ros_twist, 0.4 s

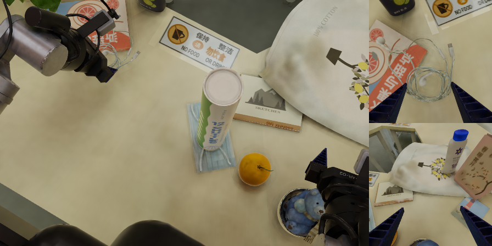R 437 -226 208, 79 11 -61, 15 -99 2, 103. L 428 366 72, 43 -17 -89, -37 -93 0, 82. Camera 145 -8 1110, 22 12 -97, 48 -88 0

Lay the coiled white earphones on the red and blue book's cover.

right_twist: {linear: {x: 0.000, y: 0.000, z: 0.000}, angular: {x: 0.00, y: 0.00, z: 0.00}}
right_gripper: {position: 0.103}
left_twist: {linear: {x: 0.154, y: 0.131, z: -0.048}, angular: {x: 0.00, y: 0.00, z: 0.30}}
left_gripper: {position: 0.068}
